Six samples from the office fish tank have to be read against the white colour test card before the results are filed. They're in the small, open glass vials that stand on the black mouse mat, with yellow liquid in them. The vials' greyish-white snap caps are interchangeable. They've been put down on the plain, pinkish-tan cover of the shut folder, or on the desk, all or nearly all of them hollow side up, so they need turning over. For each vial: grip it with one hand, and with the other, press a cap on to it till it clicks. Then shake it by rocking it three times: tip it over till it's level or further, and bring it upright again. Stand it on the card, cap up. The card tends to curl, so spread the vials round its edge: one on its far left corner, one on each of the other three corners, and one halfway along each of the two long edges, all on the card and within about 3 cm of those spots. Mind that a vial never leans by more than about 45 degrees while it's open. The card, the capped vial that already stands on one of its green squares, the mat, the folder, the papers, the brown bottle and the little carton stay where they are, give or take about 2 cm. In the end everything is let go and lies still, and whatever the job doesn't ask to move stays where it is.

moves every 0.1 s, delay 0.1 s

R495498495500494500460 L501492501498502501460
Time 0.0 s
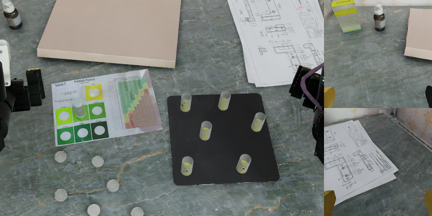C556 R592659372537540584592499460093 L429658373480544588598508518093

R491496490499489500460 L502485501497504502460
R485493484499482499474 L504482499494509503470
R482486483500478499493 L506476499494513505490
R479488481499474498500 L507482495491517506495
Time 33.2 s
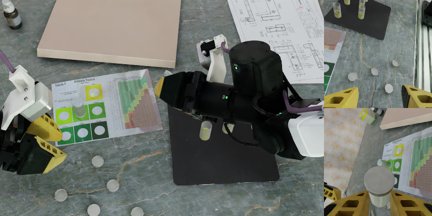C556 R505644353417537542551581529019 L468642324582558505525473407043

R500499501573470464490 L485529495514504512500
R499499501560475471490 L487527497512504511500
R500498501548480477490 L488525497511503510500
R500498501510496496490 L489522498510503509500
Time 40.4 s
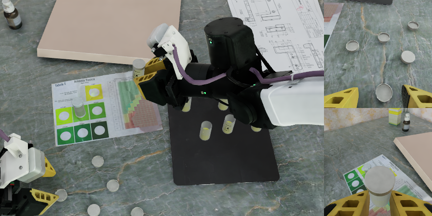C556 R493643361413537532537506593019 L460668319581556517522499402043

R462517509499484496490 L505508492503502491500
R462520508498484496490 L505507492503502492500
R464520507498484496490 L505506492503502493500
R463523506497484495490 L505506491502502494500
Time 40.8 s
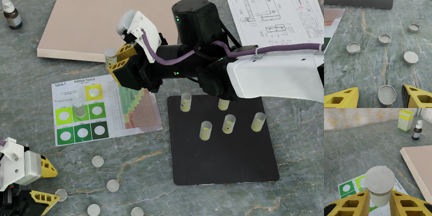C556 R481644368410537522525502597019 L461670320585549518521500402043

R463524505496484495490 L504506491501501495500
R465524505496484495490 L504506490500501496500
R465528504496484494490 L504507489499501496500
R465531504496484494490 L504507489499501497500
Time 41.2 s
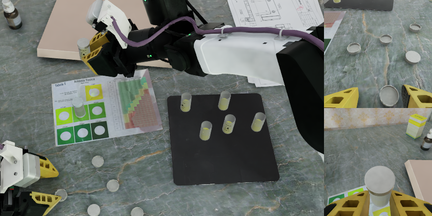C556 R469645374409539512513500599019 L461671320587546519520502402043

R466533503495484494490 L504507489499501497500
R468540501494484493490 L504507489
R470547499494484493490 L504508489
R481544494493487493490 L504506489
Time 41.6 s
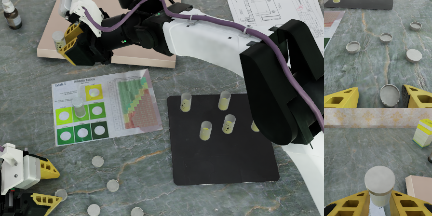C556 R456647380409540502500496600019 L461673320587545519520502402044

R489550488492489493490 L504505488
R494552486492491494490 L503504488
R494551488494492496490 L503505488497501499500
R495551488494494497490 L503505488497501499500
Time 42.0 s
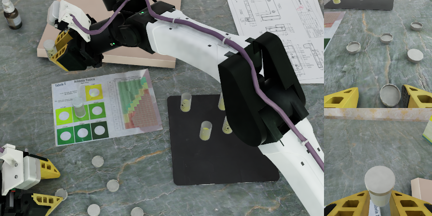C556 R451656381410544495493498600019 L461673320588544519520503402044

R497543488494495498490 L503504488496501499500
R497537489495495499490 L503504489497500500500
R497533490496496500490 L502504491497500501500
R497535491497496500490 L501504494
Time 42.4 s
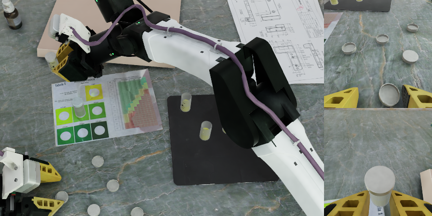C556 R451663380411546492492500600019 L462673318589542518520501402044

R497535491497496500490
R497533491496496500490 L499500502
R498534491496496500490 L499500502
R498534491496496500490 L499499502
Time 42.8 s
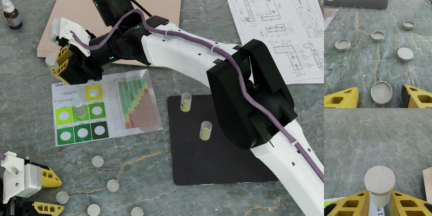C556 R451666380412546492491500600019 L462674317588543518520500402044

R498532491497496500490 L499499502
R498532491497496500490 L499499502
R498530491497496500490
R498528491497496500490
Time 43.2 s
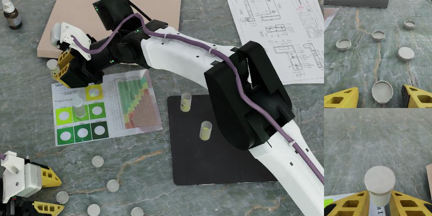C556 R451668380412546492491501600019 L462674317588544518520500402044

R498526491497496501490
R498523491497496501490
R498522491498497501490
R498523490497497500490
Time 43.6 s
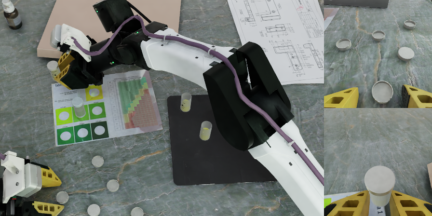C556 R450669380412546492491500600019 L462674317588544518520500402044

R499522491497497500490
R501519492497498499490
R502512495
R501502499
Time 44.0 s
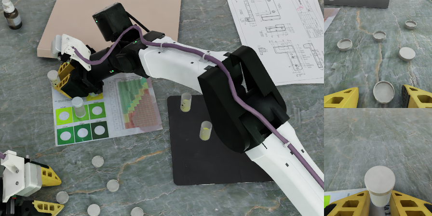C556 R450675378411545489488502599019 L462674317588544518520500402044

R502502500
R502502500
R502502500
R502502500
R502502500
R502502500
R502502500
R502502500
R502502500
R502502500499500499514 L501500497500500500493
R502502500499500499508 L502500495500500500493
R502500500499500499521 L501500495500500500489
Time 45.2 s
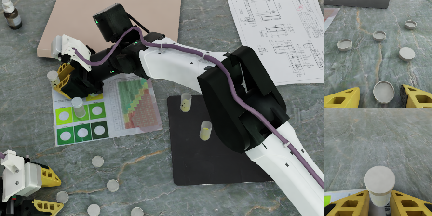C556 R450674378411544488487502599025 L462674317588544518520500402039

R501498501499501499513 L501500496500500500492
R502491502499501499508 L501501495499500500467
R502483502 L501501495499500500471
R505469503500502499506 L501501495499500500480
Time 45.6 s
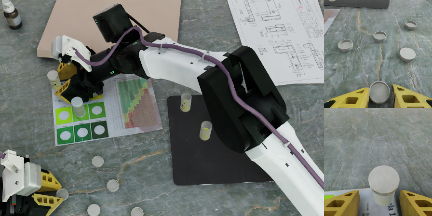C556 R450675377411544487487502599041 L462674317588544518520501402021

R508454504500503499506 L501501495499500500480
R509448505501504500500 L501501495499500500480
R513438506503506502500 L501501496
R516429507505508504500 L501501497
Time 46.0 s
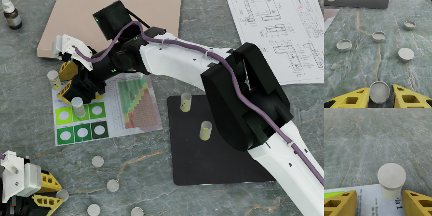C556 R452673375414548486488508599047 L462674317588544518520500402021

R519424510506510505500
R526430511507512506500 L500495499
R533439511508514507500 L500490500
R534448511508514507500 L500487500
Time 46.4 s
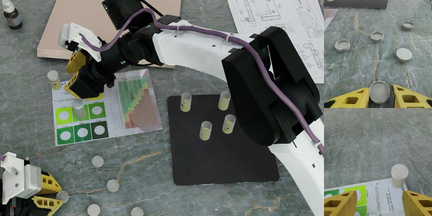C556 R460662372415551490495511599047 L462673316588544518520501402021

R533453512510514508500 L500480500
R532454511512513509500 L499474501
R534456508512513510500 L499468504
R534455509513513510500 L499471503
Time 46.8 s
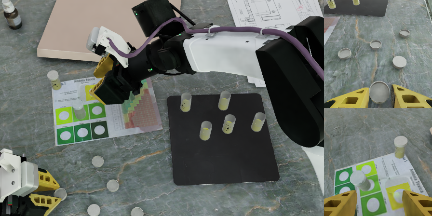C556 R474661368416554498506513599047 L462667316588544519520502402021

R535454510514514510500 L500477500497500499490
R534455511514514510500 L501481499496500499490
R534456510514514510500 L500486501
R534458510514514509500 L500490504
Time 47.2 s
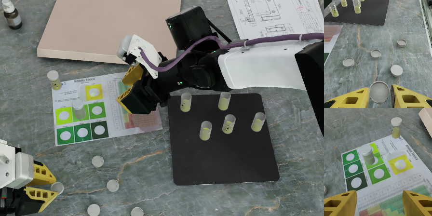C556 R486660364416555507516512598047 L462662315588544518520501402021

R535460509514513509500 L499494505
R535461509514513508500 L499495505
R536462509513513508500 L498495506
R536463508513513508500 L499495507
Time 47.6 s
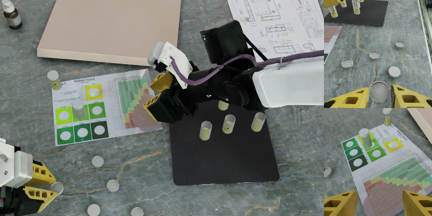C556 R501659360418554518528510595047 L462660315588544517520499402021

R537464507513513508500 L499496506
R538466506513514507500 L499497504
R537467507513513507500 L499499502
R537468507513513506500
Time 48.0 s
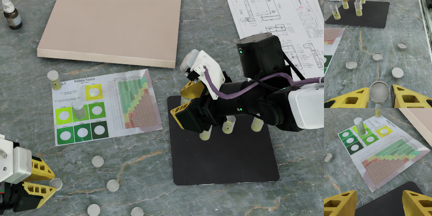C556 R515658355421554528539509592047 L462659316588544518520500402021

R538470506513513506500
R538472505513513505500
R538475504512512505500
R539477505512512505500
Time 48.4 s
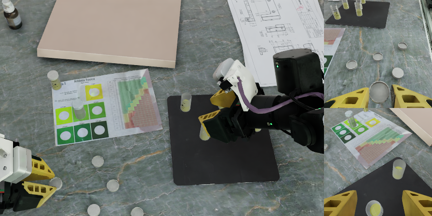C556 R528658352425553538550508586047 L462659316588544518520500402021

R539480504512512504500
R538482501513510504500
R536483500513509504500
R535484500513508503500
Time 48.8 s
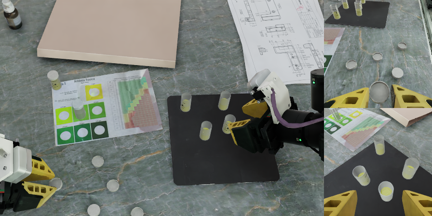C556 R542660349431554549562509578047 L462659316588544518520500402021

R521480504514504503500
R517479505514503502500
R516481504513502502500
R519482504512504501500
